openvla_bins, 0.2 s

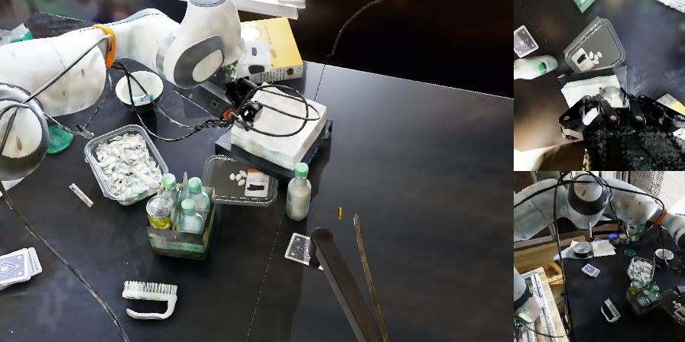R -34 -111 1230, 14 55 82, -74 -49 46, 42. Camera 1037, 0 -60 -80

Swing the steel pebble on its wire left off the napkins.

108 122 137 132 149 153 5
